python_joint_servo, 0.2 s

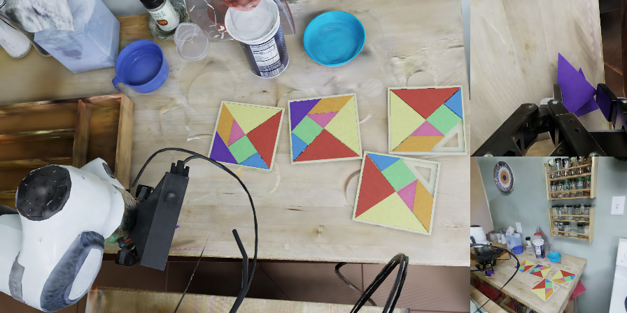R joints 149 43 -96 -169 75 136 -98, 250 150 34, 1 2 -100, -98 19 0, 41. Camera 144 -205 856, 28 24 -93, 7 -97 -23
arm.servo_j([2.599, 0.743, -1.684, -2.956, 1.302, 2.380, -1.703])
arm.gripper.move(0.041)

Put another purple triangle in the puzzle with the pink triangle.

arm.servo_j([2.496, 0.780, -1.711, -2.976, 1.280, 2.341, -1.597])
arm.gripper.move(0.031)
